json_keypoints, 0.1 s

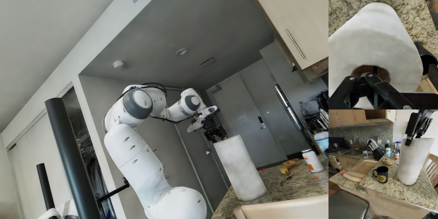R 463 230 261, 19 1 -98, 1 100 1, 74. Camera -198 -590 347, 45 87 20, 85 -35 -39
{"arm": {"points": [440.1, 228.8, 378.9, 462.7, 182.7, 260.7, 463.2, 276.5, 261.5]}}

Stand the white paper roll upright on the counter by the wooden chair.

{"arm": {"points": [440.3, 228.0, 436.2, 461.8, 181.5, 318.0, 462.1, 275.1, 318.3]}}
